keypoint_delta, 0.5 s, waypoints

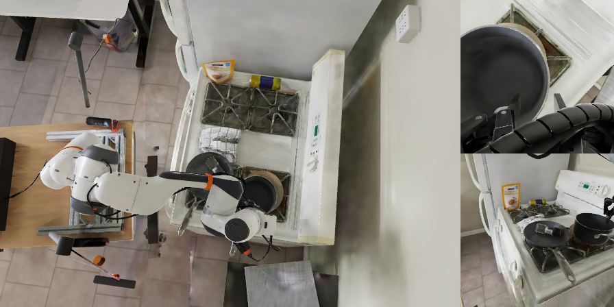R 117 1295 131, 29 93 24, 57 3 -82, 45. Camera 1457, 0 96 27, 100 0 0

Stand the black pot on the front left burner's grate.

R515503496502500501509497496
